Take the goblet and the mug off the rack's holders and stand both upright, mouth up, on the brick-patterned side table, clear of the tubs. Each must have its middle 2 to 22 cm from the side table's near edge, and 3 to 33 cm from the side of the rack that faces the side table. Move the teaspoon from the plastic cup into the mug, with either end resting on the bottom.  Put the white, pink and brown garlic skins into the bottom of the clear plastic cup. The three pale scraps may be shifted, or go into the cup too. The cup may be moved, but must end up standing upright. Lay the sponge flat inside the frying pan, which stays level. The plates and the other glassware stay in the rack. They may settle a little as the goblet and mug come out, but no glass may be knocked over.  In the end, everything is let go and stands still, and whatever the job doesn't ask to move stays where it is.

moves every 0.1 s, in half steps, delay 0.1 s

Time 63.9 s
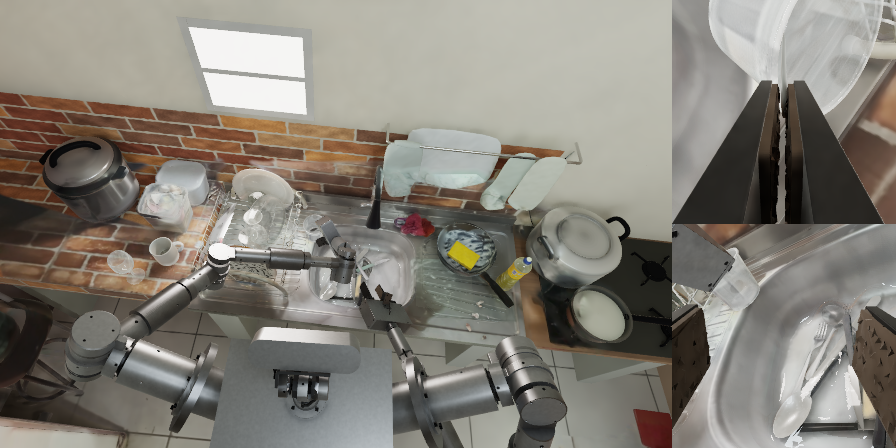C559 R538799369470534589583555508056e590750218 L499807427478573565451434557002e430726359

L503446495
L508432492
L513424487
L513418487
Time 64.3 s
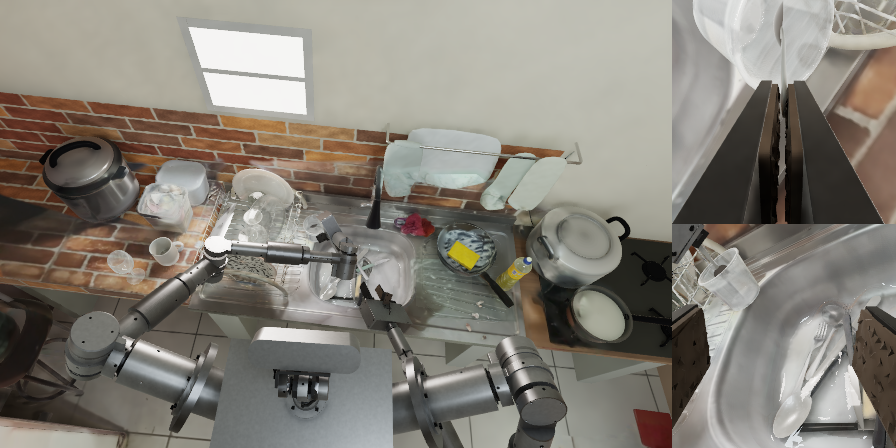C559 R538799369470534589583555508056e590750218 L500793425478573565451434557002e428721363

L512418487
L488416492509510494499
L469414497516518490499
L453414500516520490499
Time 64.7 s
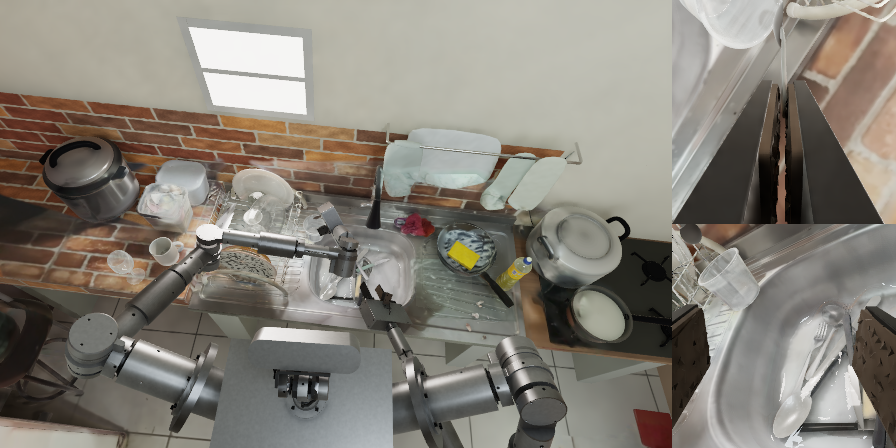C559 R538799369470534589583555508056e590750218 L499774423486569571452433556002e419715369

L451414501516522488499
L449414501518522488499
L449414501518522488499
L451414501518522488499
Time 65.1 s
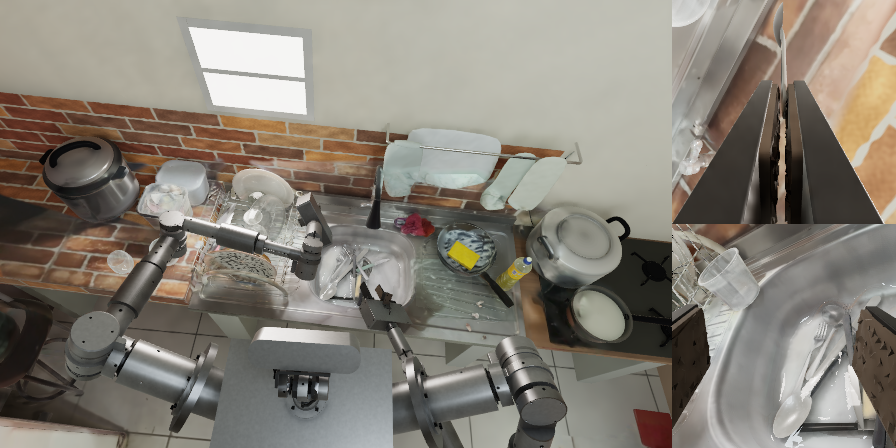C559 R538799369470534589583555508056e590750218 L489755422505560580456429556002e396711375

L451412501518520488499
L451414501516520490499
L451414499516522490499
L469452501511512494499
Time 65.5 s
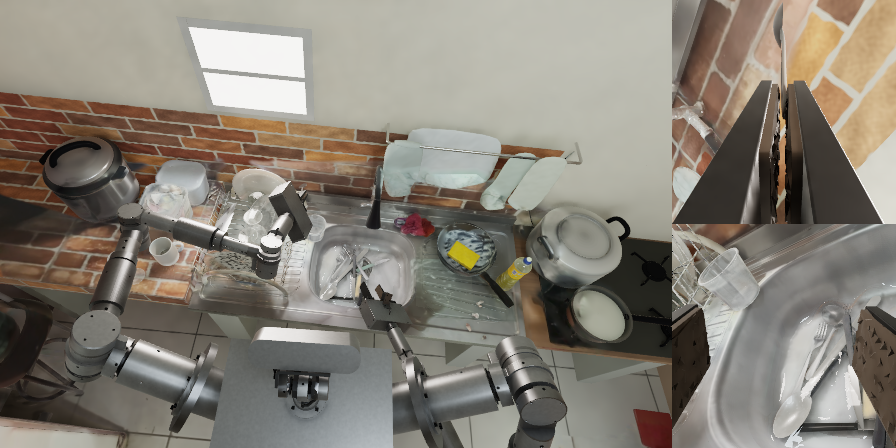C559 R538799369470534589583555508056e590750218 L481738421522549584459426554002e378706376

L487490505
L500500500
hold
hold
